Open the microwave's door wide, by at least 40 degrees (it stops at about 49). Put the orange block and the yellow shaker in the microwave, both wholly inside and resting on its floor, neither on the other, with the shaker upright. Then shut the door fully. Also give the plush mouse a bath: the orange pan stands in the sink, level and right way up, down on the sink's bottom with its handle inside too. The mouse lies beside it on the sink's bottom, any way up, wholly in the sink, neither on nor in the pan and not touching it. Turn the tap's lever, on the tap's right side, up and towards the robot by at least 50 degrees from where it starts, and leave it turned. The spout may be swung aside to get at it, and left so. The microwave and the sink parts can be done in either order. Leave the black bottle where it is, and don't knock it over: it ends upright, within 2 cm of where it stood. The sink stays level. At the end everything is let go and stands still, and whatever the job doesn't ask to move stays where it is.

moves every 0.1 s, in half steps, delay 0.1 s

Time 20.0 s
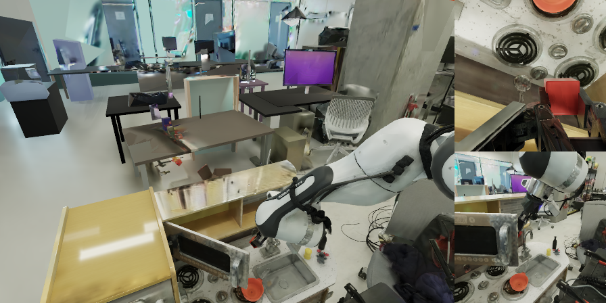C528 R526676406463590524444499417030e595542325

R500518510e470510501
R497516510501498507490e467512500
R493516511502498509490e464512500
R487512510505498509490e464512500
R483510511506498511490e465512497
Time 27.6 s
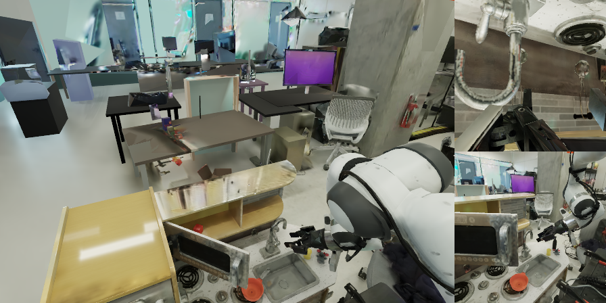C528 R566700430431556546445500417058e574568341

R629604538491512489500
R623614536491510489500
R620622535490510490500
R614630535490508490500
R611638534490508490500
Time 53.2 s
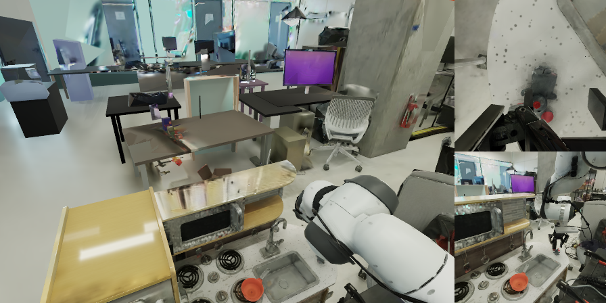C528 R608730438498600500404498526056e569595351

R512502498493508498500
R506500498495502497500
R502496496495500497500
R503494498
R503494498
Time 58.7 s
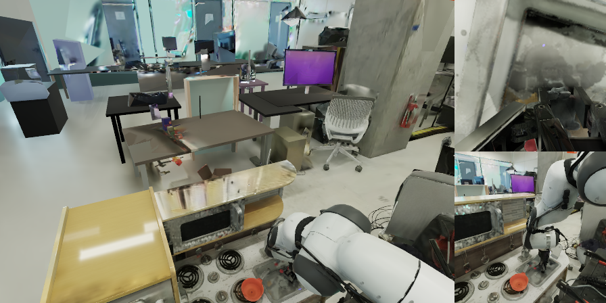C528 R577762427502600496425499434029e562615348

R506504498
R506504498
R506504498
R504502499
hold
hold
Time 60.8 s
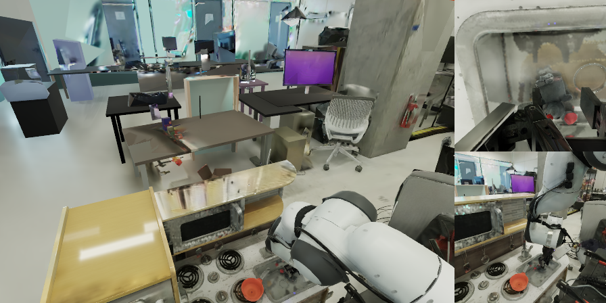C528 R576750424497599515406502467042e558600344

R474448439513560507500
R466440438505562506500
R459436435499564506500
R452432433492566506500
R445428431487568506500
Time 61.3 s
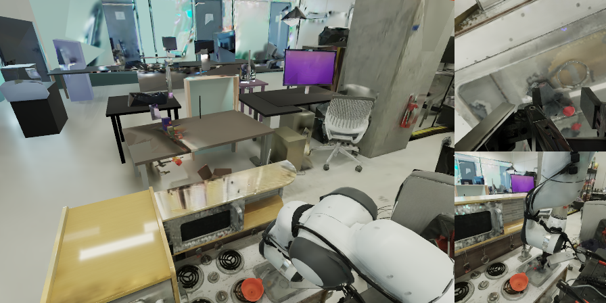C528 R571744416502597523400501502042e555593338

R434424440487570506500
R424424446485570507500
R405426460485572507500
R392428473486572508500
R379432492489574506500
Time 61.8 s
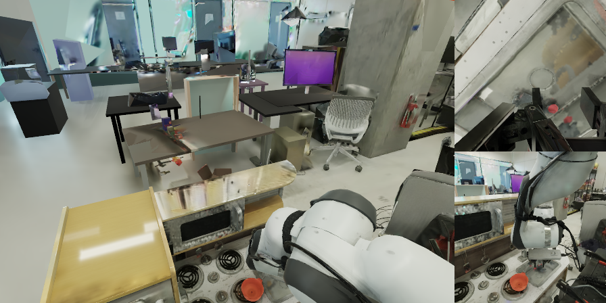C528 R556732411507598516408500540042e547587324

R365436507492574506500
R405458509492554503500
R451482506496534501500
R494504499494520499500
R515512496495514497500
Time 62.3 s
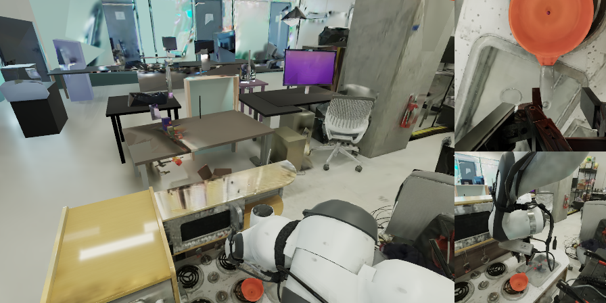C528 R536722413507599512425497566042e542586314

R512510493493510498500
R504506492494508499500
R498502494496506501500
R496498495
R498498497
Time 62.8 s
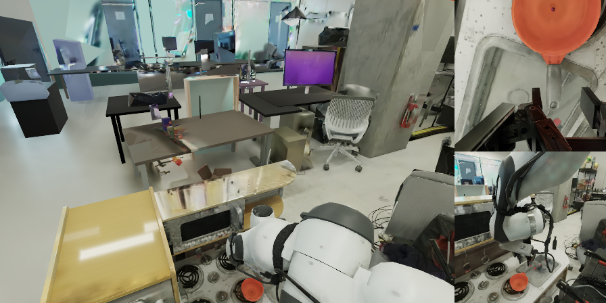C528 R537723412509599510428500570042e542587315

hold
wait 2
R504524502500498500500
R507550505502498499500
R508570507503496498500
R509584511503496498500
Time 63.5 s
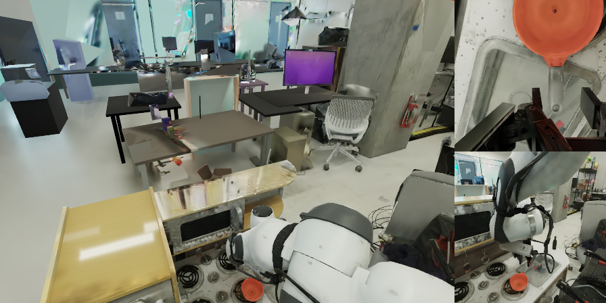C528 R538726412509599508429501570042e542589315

R504576515506496498500
R501564517506496501500
R495540517507498502500
R491522515507498505500
R489510512507498505500
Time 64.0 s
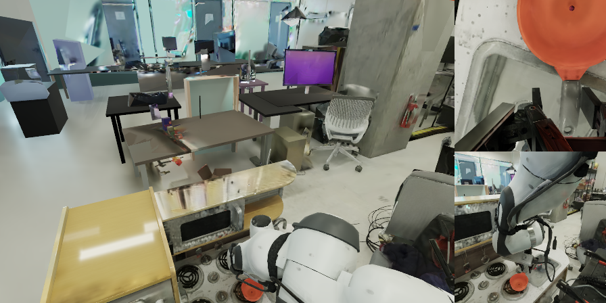C528 R540737412512599507428504569042e541597319

R489506509507498505500
R491506507507498505460
R493508508505498503460
R497508505502498503460
R500506503501498502470
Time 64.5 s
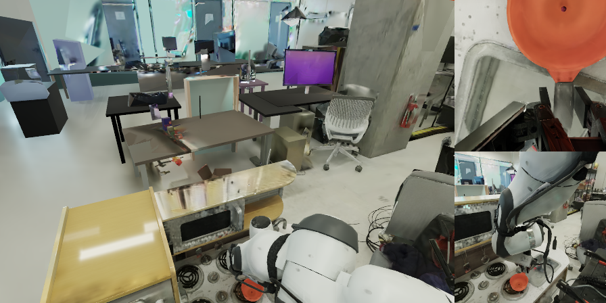C528 R539737413511599509428501570024e541598319

R512482506501502502481
R525458509501508502481
R558456512500524503481
R587458510498538504490
R599466503495554504490
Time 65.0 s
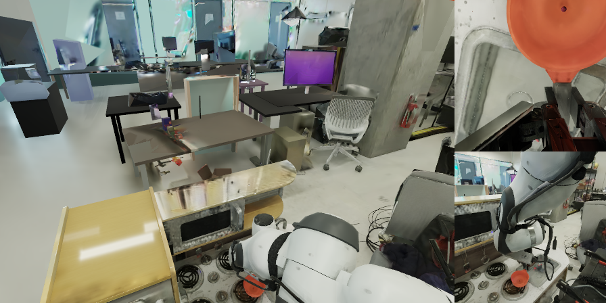C528 R543735417511599511432500574019e541597320

R599474496494562505490
R578472489494568505490
R557470485495570507490
R544474481495570504490
R538478477495570504490
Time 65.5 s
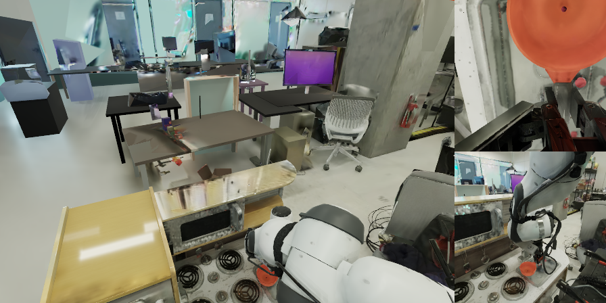C528 R560732420513599506464499593019e544596324

R541492478497570502490
R547504478497570500490
R546522481496564498490
R544536485496556498490
R533556490498542497490
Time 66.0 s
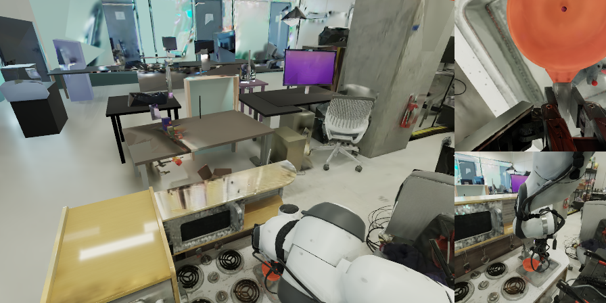C528 R568733417513599500505499600019e545597326

R521570494498530497490
R506556495499518498490
R499536498499510498490
R495516504500506500490
R491502505
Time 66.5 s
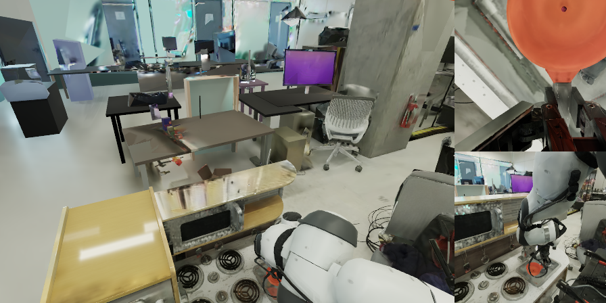C528 R573743416515599497518500598019e545604328

R492496503
R494494502
R497496500
R499496498
R499496498
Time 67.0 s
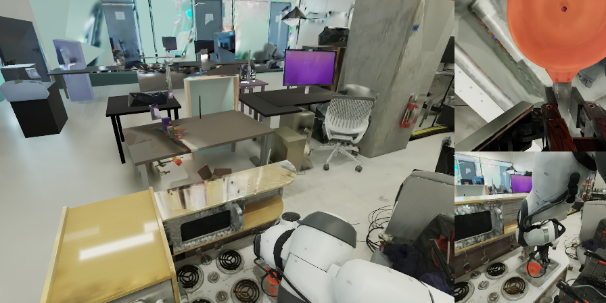C528 R572744417514599498520499598019e545605329

R499496498
R499496498
R499496498
R499496498
hold
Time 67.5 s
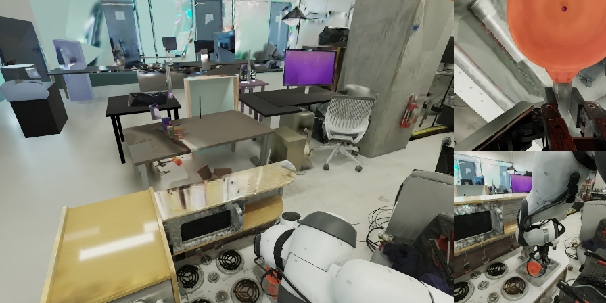C528 R572743417514599497520500598019e545605329

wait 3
R499522498
R499548498
R500570497
R504588502
R511584507
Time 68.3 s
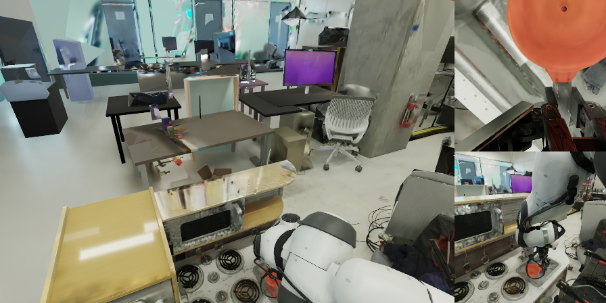C528 R570747415512599495521502598019e546607330

R512576511503498495490
R510564515506498495490
R507554515506500495490
R506540513508500497490e511530514
R507530512506500498490e510520513
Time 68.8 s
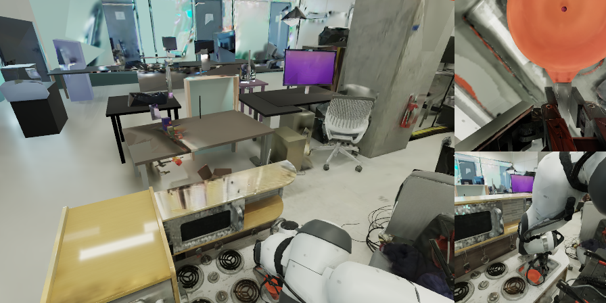C528 R571756415513599494521503598019e547614332

R509522511
R509516511
R510516510505498496514
R508516507503498495510
R508492504503498495510
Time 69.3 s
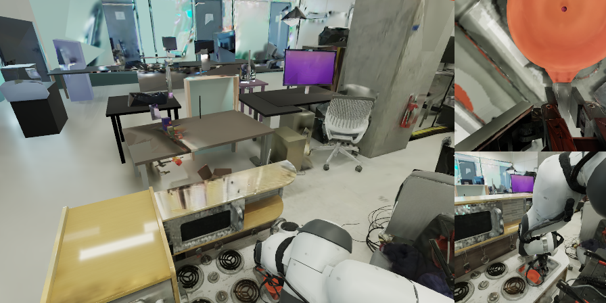C528 R571758416512599495522502598022e548615333

R508466504
R506432501500498497521
R503400498500500497521
R501372489499500498519
R498354478496502501509
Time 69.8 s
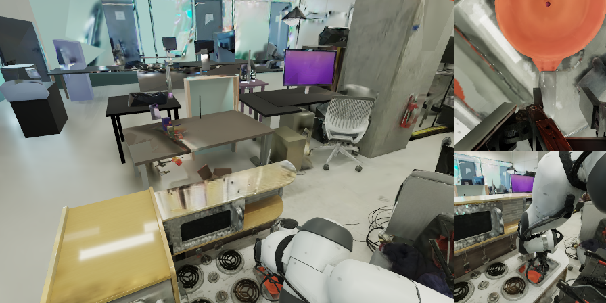C528 R572752420515599499520498598045e547612332

R498386468494502502500
R499424463492504503500
R503462462492502503500
R507482467493502501500
R508488471493500501500
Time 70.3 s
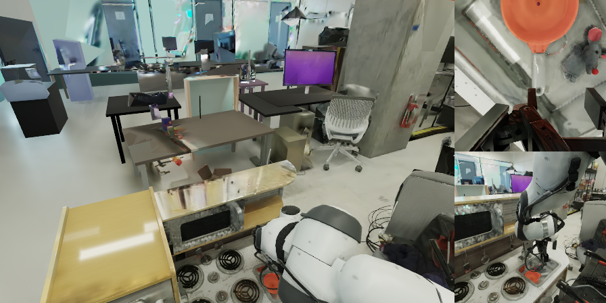C528 R571737420514599500521497598050e546601329

R503488475493498501500
R499486480
R496486488
R496488495
R499492498
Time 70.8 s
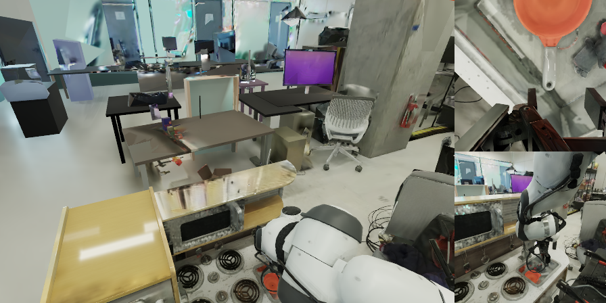C528 R572736416515599497521500598050e545599328

hold
hold
R502504503
R500504503
R500504503
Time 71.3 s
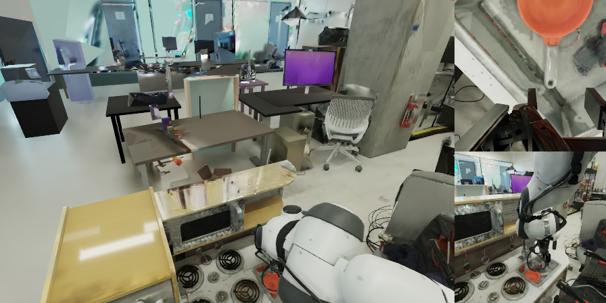C528 R572735416514599496520501598050e545598327

R500504503
R500504503
R500504503
R500504503
R500504503
R500504503
R500504503
R500504503
R500504503
R500504503
R500504503
R500504503
R500504503
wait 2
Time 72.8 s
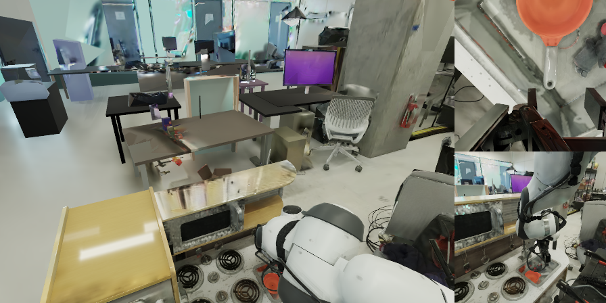C528 R572736416514599496520501598050e545598328

done
